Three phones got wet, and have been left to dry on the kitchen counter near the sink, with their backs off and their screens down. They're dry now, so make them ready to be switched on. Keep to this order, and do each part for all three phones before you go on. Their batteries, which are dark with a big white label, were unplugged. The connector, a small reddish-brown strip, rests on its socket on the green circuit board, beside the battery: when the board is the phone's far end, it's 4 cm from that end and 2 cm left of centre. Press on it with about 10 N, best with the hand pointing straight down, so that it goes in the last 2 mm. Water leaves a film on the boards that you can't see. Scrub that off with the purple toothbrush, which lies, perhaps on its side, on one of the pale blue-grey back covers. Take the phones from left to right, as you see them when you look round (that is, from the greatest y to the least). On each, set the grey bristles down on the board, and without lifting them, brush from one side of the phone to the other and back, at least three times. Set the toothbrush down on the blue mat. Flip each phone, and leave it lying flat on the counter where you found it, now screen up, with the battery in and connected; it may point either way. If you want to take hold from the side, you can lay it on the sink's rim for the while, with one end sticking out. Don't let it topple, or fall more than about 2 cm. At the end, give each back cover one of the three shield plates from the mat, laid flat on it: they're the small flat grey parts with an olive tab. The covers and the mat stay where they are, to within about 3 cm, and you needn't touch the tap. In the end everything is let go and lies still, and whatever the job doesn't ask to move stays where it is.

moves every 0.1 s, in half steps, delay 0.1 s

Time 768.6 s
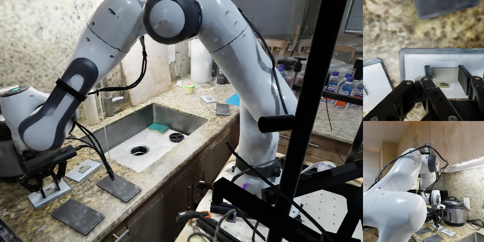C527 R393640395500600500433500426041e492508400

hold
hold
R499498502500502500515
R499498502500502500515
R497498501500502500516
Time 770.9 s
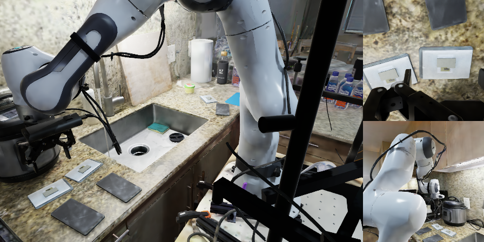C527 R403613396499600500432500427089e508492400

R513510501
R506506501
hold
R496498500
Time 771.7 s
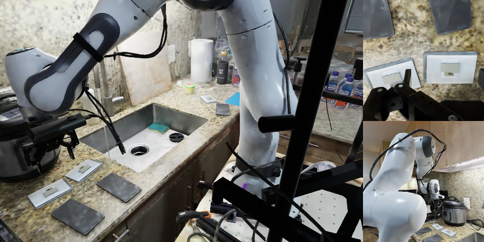C527 R405615396501600500433501426089e509492401

R496498500
R496498500
R496498500
hold
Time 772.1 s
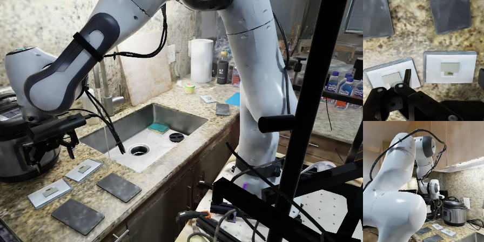C527 R405614396501600500433500426089e509492401

hold
hold
hold
hold
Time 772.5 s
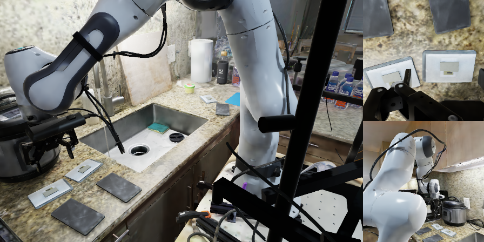C527 R405614396501600500433500426089e509492401

hold
hold
hold
hold
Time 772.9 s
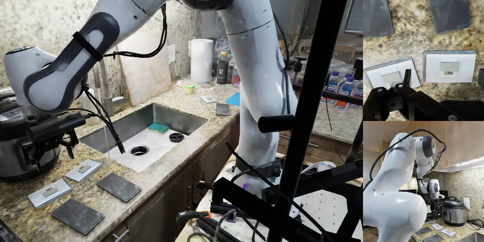C527 R405614396501600500433500426089e509492401

hold
hold
hold
hold
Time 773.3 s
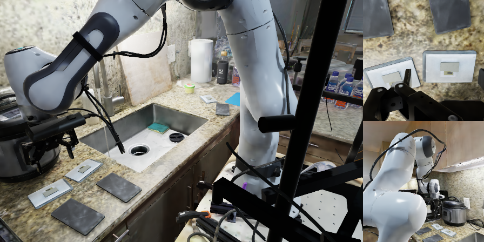C527 R405614396501600500433500426089e509492401

done
